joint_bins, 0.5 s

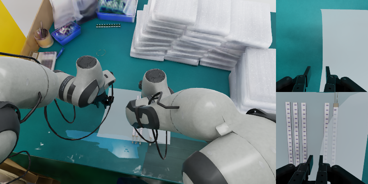R joints 43 24 -9 -128 10 151 23, 454 -41 38, 0 0 -100, 4 -100 0, 17. L joints -29 14 11 -140 -5 153 -18, 463 196 57, 0 0 -100, 5 -100 0, 34. Camera 73 -45 954, 48 7 -87, 15 -99 0

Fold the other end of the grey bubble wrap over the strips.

128 128 128 128 128 128 128 57 128 128 128 128 128 128 128 98
